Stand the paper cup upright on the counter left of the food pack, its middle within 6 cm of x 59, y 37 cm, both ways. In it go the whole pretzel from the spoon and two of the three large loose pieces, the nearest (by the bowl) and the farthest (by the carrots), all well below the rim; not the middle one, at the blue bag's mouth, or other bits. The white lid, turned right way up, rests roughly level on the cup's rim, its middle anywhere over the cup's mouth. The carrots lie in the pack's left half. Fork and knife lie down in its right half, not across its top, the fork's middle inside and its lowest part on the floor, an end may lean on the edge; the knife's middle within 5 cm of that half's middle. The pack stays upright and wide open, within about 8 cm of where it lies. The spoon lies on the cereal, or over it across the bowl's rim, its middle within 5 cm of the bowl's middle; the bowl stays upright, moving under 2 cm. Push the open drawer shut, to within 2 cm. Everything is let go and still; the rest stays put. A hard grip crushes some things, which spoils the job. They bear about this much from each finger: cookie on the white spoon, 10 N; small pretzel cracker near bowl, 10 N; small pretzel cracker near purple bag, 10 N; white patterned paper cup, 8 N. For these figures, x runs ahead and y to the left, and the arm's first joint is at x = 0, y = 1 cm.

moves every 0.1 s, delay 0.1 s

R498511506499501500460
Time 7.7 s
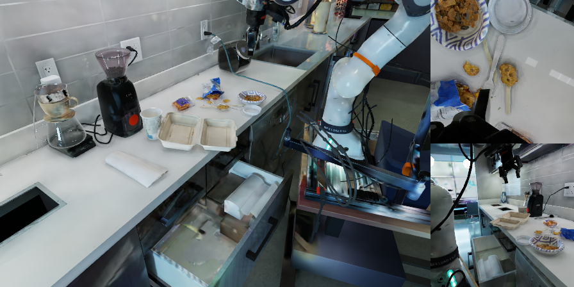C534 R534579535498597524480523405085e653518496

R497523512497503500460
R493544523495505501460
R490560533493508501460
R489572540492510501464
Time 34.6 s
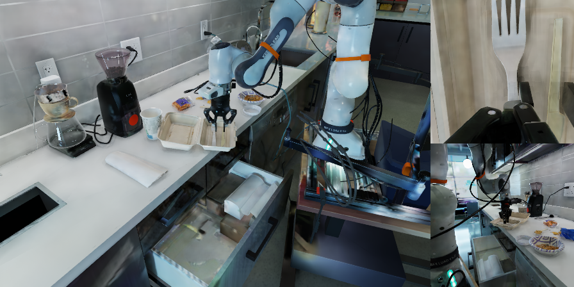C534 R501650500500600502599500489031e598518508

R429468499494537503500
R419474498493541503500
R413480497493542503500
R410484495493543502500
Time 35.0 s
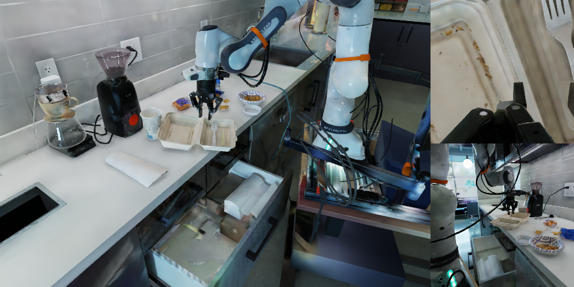C534 R484636501494600501589506455036e595519509

R409485494493543502500
R409485494493543502500
R409485496493542502500
R414487497494539502500
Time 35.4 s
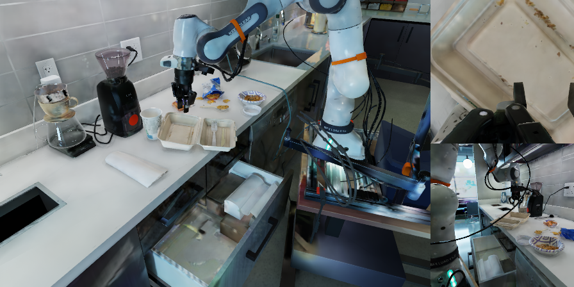C534 R461627502489599498561505421036e582526510

R419489497495536502500
R429494497496530501500
R437497496496526501500
R449501497497520501500
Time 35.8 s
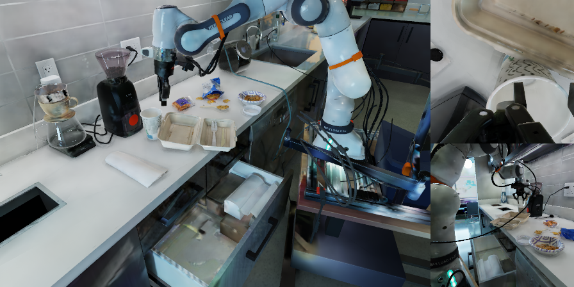C534 R442620502486599498530503405036e570535509

R458504497498516501500
R469506498498510500500
R477508497499507500500
R483509498499504500500
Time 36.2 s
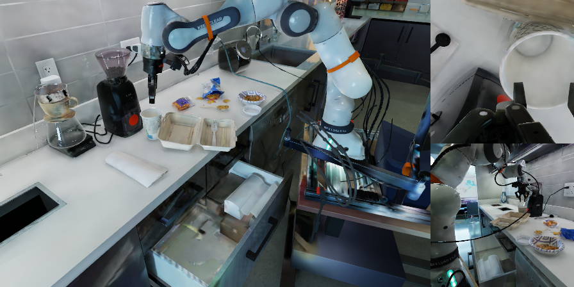C534 R433618502485599499516501401036e563543508

R487510498
R490510498
R492510498
R493511498
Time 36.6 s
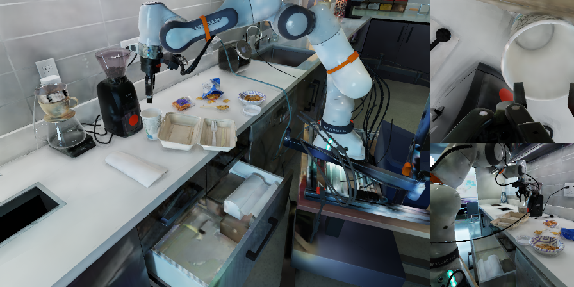C534 R431618502484599499513501401036e561545508

R493510497
R495508498
R497504499
R499500499
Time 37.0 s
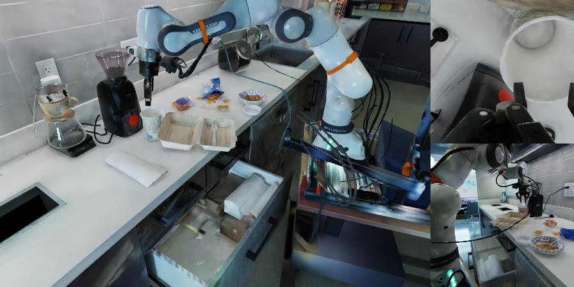C534 R430621501485599499513501401036e560547508

R500497500
R501497500
R502498499
R502500499
